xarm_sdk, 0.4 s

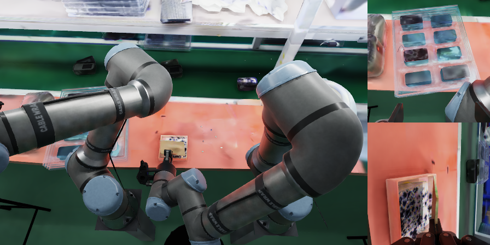R 210 108 86, 85 -3 -53, 53 -2 85, 3. L 114 512 380, 48 -2 -87, -1 -100 2, 88. Camera -196 24 954, 54 3 -84, 3 -100 -2
right.set_servo_cartesian([210.0, 108.1, 86.3, 122.3, -0.1, 87.8])
right.set_gripper_position(33)
left.set_servo_cartesian([113.5, 511.8, 379.7, 178.9, -29.0, -0.2])
left.set_gripper_position(849)

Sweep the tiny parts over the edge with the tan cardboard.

right.set_servo_cartesian([210.3, 106.9, 90.6, 122.2, 0.0, 87.7])
right.set_gripper_position(5)
left.set_servo_cartesian([113.3, 511.9, 379.9, 178.9, -29.0, -0.2])
